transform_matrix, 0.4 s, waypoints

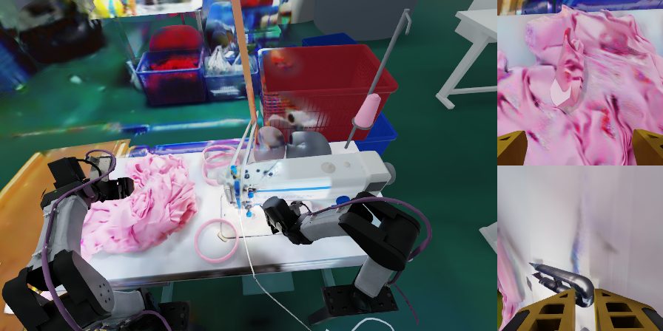R 313 -76 112, 69 22 -69, -65 -21 -73, 8. L 367 426 287, 69 -4 -72, -5 -100 1, 68. Camera -91 11 907, 62 -3 -78, -8 -100 -3
right matrix: 0.310 -0.652 0.692 0.313 -0.951 -0.214 0.224 -0.076 0.002 -0.728 -0.686 0.112; gripper: 0.008
left matrix: 0.719 -0.049 0.693 0.367 -0.027 -0.999 -0.043 0.426 0.694 0.012 -0.720 0.287; gripper: 0.068

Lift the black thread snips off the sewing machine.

right matrix: 0.313 -0.655 0.688 0.282 -0.950 -0.219 0.224 -0.095 0.004 -0.723 -0.691 0.113
left matrix: 0.719 -0.050 0.693 0.367 -0.027 -0.999 -0.044 0.426 0.695 0.013 -0.719 0.288
